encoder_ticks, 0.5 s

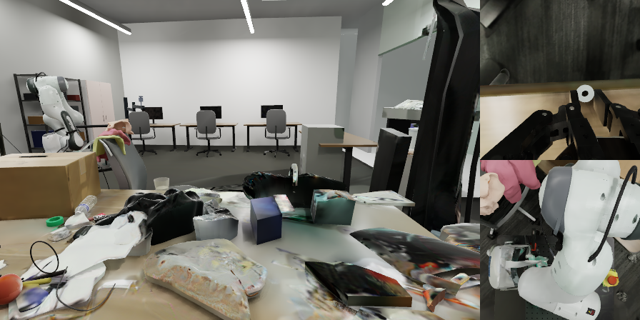R joints -19 31 12 -150 39 185 -8, 395 -75 17, 8 5 -100, 63 77 9, 18. Camera 2338 -58 540, -79 58 -22, 59 80 0
1836,2400,2186,347,2490,4153,1962,18

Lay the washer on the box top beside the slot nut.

1967,2278,2060,311,2480,4055,2041,0
